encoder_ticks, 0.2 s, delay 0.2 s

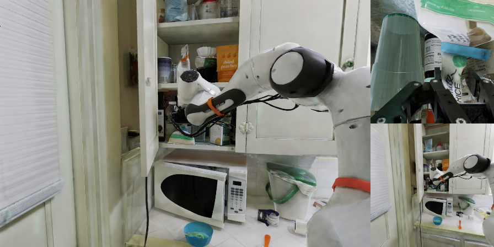R joints -38 23 39 -86 -61 146 60, 825 -122 461, 71 -37 -60, 47 88 0, 38. Camera -64 418 568, 85 -52 -11, -52 -85 1
1610,2312,2497,1069,1353,3711,2726,38

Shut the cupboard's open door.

1557,2160,2528,942,1459,3731,2703,38
